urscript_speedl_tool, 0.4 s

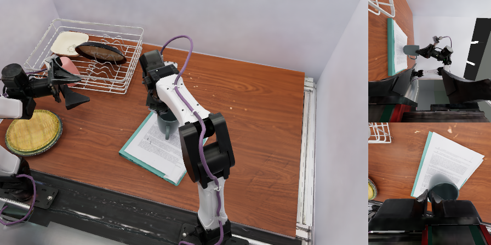R -82 799 614, -6 88 47, 98 13 -13, 7. L -325 731 647, 97 0 26, 0 -100 2, 86. Camera 945, 0 82 58, 100 0 0

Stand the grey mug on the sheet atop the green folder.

speedl(in_tool([-0.005, 0.000, 0.009, 0.01, 0.01, 0.00]), a=5) # right
rq_move(255) # right
speedl(in_tool([0.000, 0.000, 0.000, 0.00, 0.00, 0.00]), a=5) # left
rq_move(0) # left
